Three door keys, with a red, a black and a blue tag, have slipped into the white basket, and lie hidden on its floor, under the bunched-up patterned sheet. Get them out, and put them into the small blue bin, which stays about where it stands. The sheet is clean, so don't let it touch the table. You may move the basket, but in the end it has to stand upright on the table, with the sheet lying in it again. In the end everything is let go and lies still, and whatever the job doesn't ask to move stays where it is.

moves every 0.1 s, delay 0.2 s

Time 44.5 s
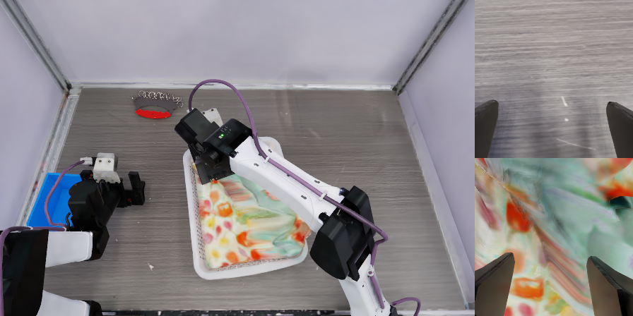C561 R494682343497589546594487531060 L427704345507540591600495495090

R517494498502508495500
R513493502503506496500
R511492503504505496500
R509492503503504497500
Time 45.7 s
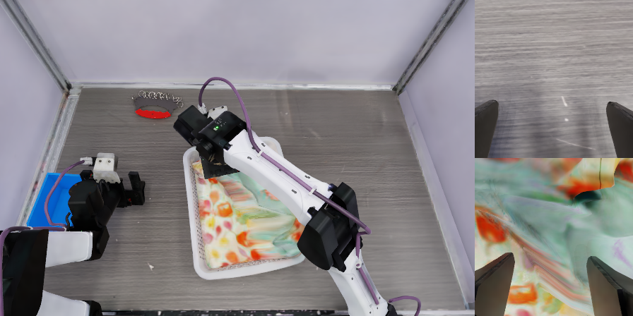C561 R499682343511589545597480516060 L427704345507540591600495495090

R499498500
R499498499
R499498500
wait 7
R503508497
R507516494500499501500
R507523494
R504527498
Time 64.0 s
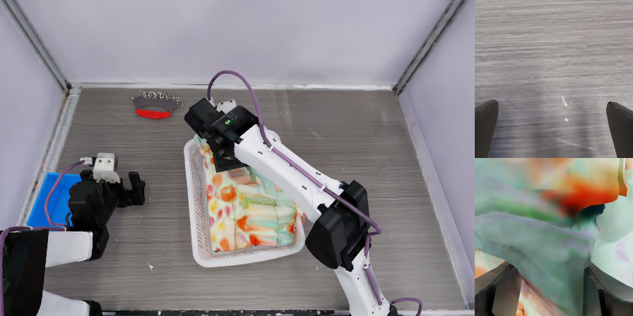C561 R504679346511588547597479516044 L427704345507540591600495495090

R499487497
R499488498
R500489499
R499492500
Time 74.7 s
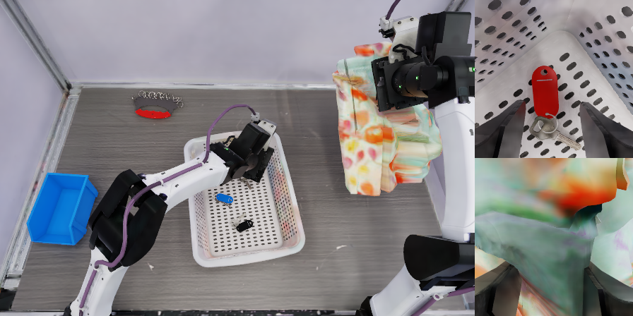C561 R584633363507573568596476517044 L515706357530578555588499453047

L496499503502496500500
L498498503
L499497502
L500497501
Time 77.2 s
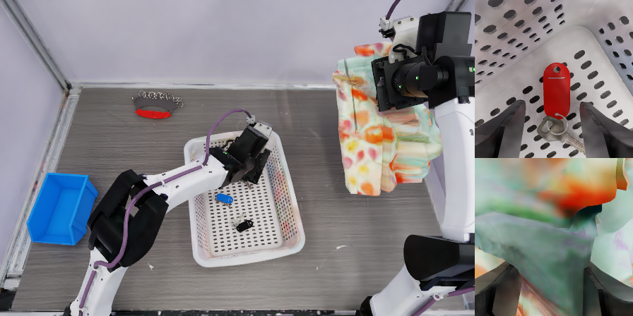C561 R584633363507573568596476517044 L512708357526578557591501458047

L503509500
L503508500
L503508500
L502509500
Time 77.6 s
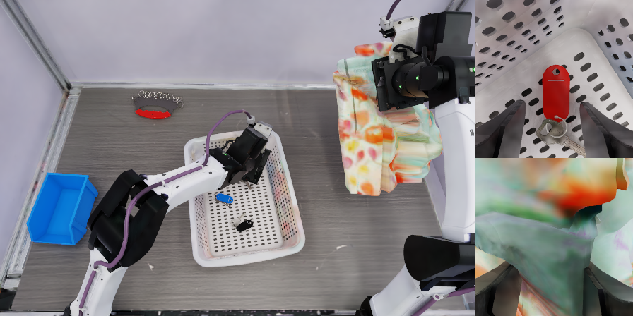C561 R584633363507573568596476516044 L512709357527577558591501458047

L502509500
L502509499
L501509499
L501509498
L500509498
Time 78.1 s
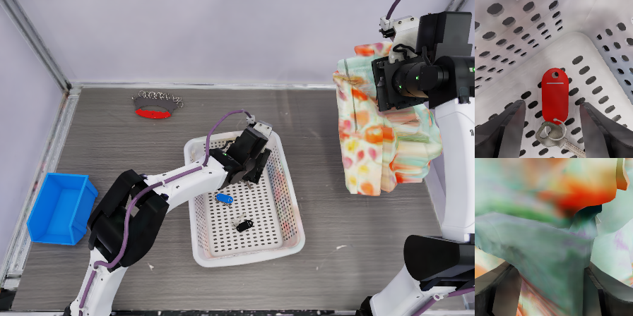C561 R584633363507573568596476516044 L513708358527576559591500458047

L500509498
L499508498
L499505499
L499502500
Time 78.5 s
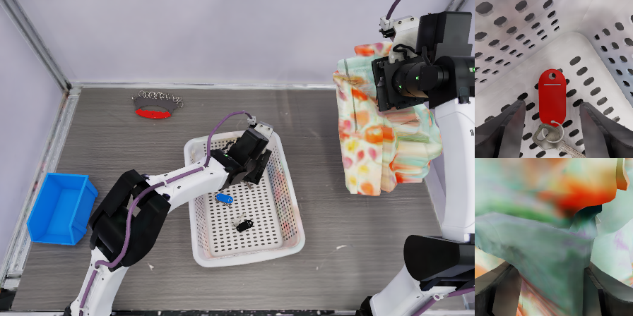C561 R584633363507573568596476516044 L513710357527576559590500457047

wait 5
L499501500499500501494
L499501500499500501494
L499501500499500501488
L498501500499500501488
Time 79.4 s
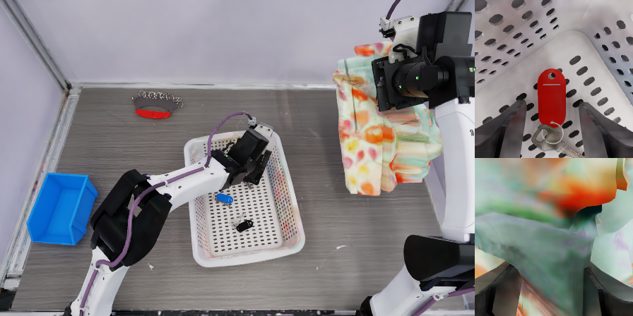C561 R584633363507573568596476516044 L514710357527577558590500457044

L497501499499500501488
L497501499499500501488
L497501499499500501488
L497501498499500501488
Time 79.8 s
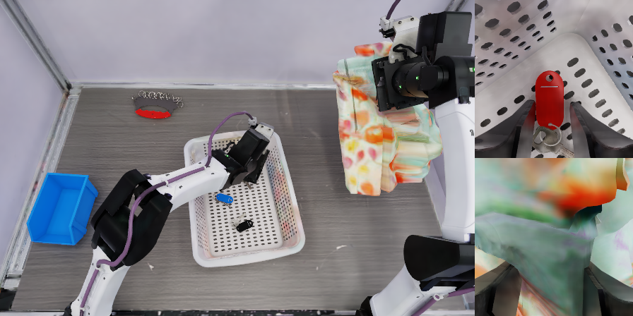C561 R584633363507573568596476516044 L514710358528576558590500457029

L498501498499500501488
L498501498499500501489
L498501498499500501494
L498501499499500501494
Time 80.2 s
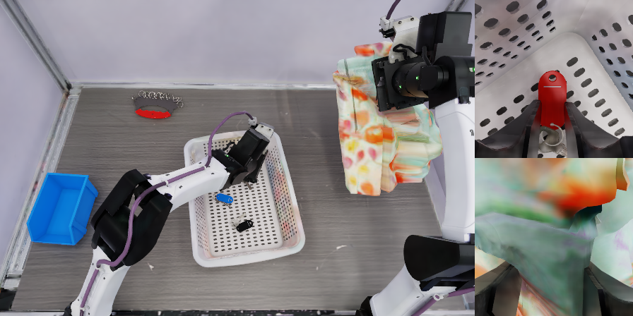C561 R584633363507573568596476516044 L514710357528577558590500457021

L498501498500500501494
L498501498500500501504
L499501499
L498501499
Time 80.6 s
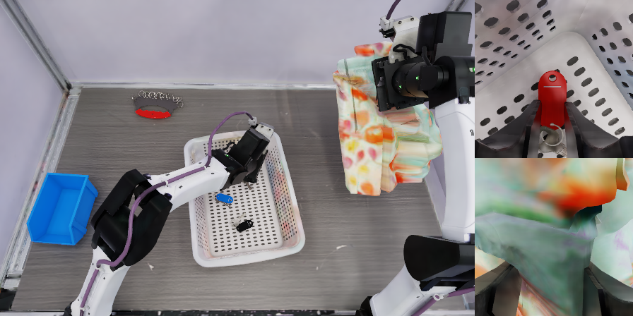C561 R584633363507573568596476516044 L514710357528577558590500457021

L498501499
L498501499
L498501500
L498501500
L498501500
L498501499
L498501499
L498501499
L496487497
L494473495
L490450492
L488427490
L483407492503500496500
L481391496507500493500
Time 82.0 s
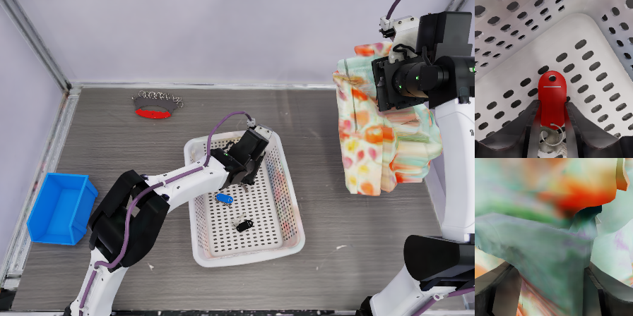C561 R584633363507573568596476516044 L510709354523581554590503457021

L466395497507498492500
L451408496505495492500
L435434493502494494500
L425459488500493495500
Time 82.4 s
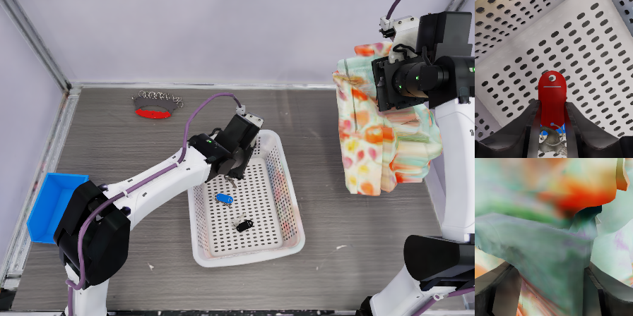C561 R584633363507573568596476516044 L501688349521582554591504459021

L422476485498494496500
L424481487499495495500
L427478491502496494500
L429477493503497494500
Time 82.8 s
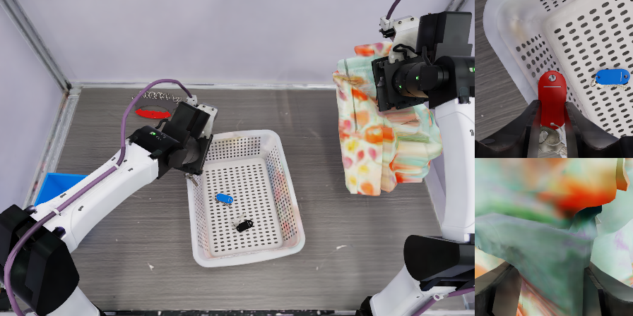C561 R584633363507573568596476516044 L474679344513585552595504470021

L429477493504498494500
L430478494504499495500
L429481493504499495500
L429482493503499496500
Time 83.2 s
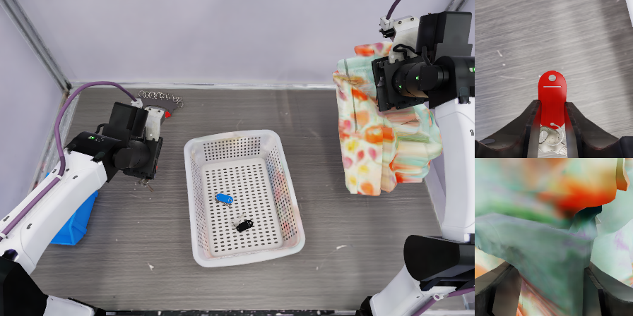C561 R584633363507573568596476516044 L446678339507587549598503480021

L428483493504500496500
L428484493504501497500
L428484494504501498500
L427482495505501499500
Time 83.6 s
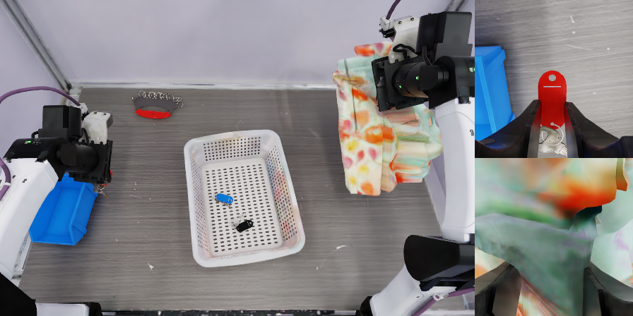C561 R584633363507573568596476516044 L419678334503590544600501491021

L436489501506502499500
L442499506506503499500
L465511510507505499500
L482517515508506499500
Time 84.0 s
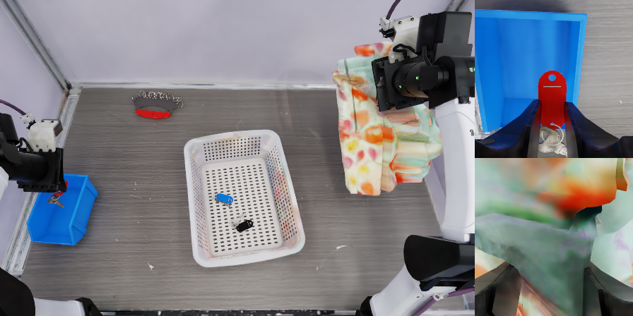C561 R584633363507573568596476516044 L395679327500592540600500499021

L495507520511506500500
L498499522512505501500
L497490524512504501500
L497487524512504501500
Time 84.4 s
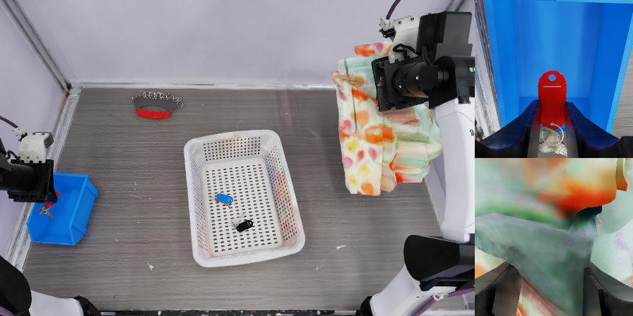C561 R584633363507573568596476516044 L389687324502593536600498498021

L498487522511503500500
L498487521511503500500
L498488520510502500500
L498489516508502501500
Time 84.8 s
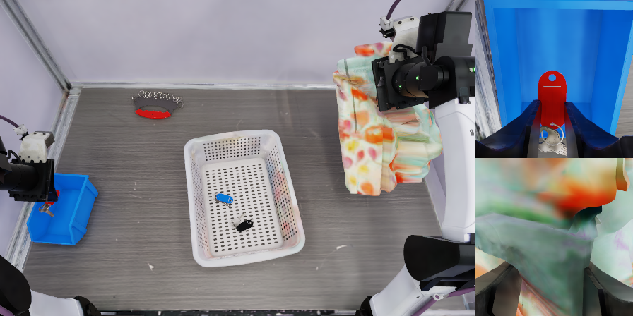C561 R584633363507573568596476516044 L389687326503592539600499496021

L498490511506501501500
L498493507503500501500
L498496502
L499498499
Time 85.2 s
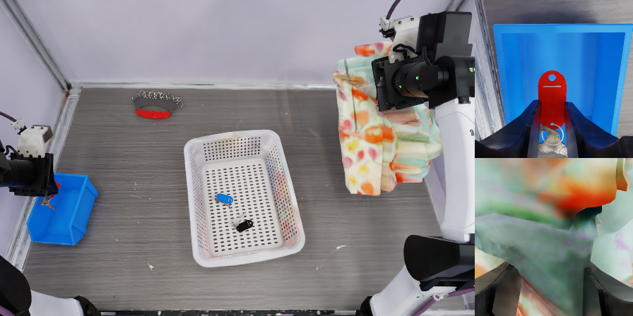C561 R584633363507573568596476516044 L388685330504589545600499494021

L500500498
L501500497
L501500497
L500501497
L500501497
L500501497
L500500497
L500501497
L500500498
hold
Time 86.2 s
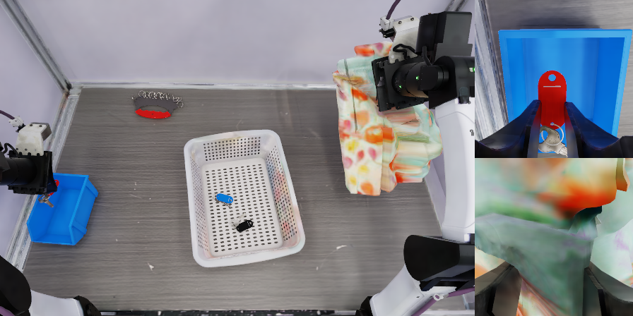C561 R584633363507573568596476516044 L388684331503589546600500494021

hold
hold
hold
hold
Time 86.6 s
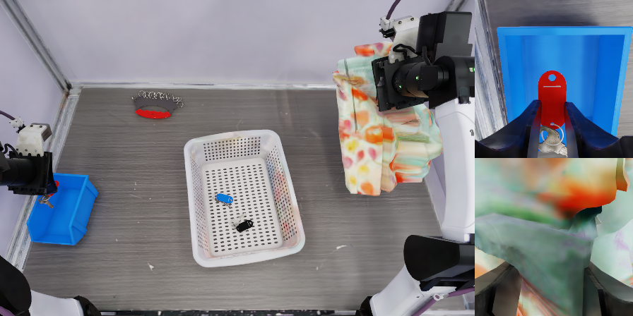C561 R584633363507573568596476516044 L388684330503589546600500494021

hold
L504511501
L507522501
L508536501
L509545501
L505543504
L501541507503500501500
